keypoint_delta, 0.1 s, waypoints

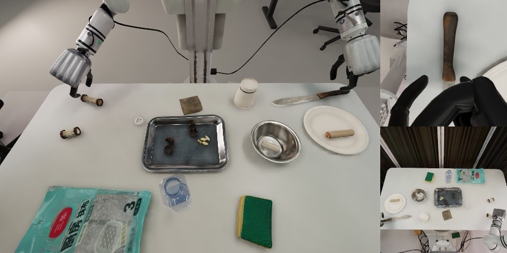R -405 409 429, 0 100 0, -34 0 -94, 41, tips -36 89 124, -52 123 139, -39 71 78, -49 76 61, -64 78 50. L 490 412 427, -25 97 -4, 17 0 -99, 40, tips 22 91 125, 42 127 144, 33 73 79, 47 77 69, 61 81 58. Camera 469, -4 84 54, 100 4 0

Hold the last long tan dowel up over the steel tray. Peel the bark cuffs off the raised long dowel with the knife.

R500500500498500496501501504t500499501i500501500 L499501503503500493500500507t500500499i500500500r500500500
